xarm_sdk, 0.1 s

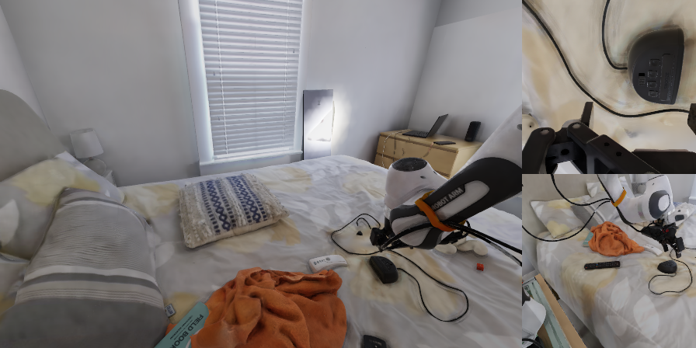R 658 -160 97, 12 -29 -95, 41 89 -22, 88. Camera 281 422 600, 88 -28 -38, -32 -95 -2
arm.set_servo_cartesian([658.3, -160.1, 97.2, -166.9, 12.8, 158.3])
arm.set_gripper_position(846)

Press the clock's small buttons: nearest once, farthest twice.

arm.set_servo_cartesian([659.0, -150.9, 98.3, -166.9, 13.8, 160.7])
arm.set_gripper_position(848)
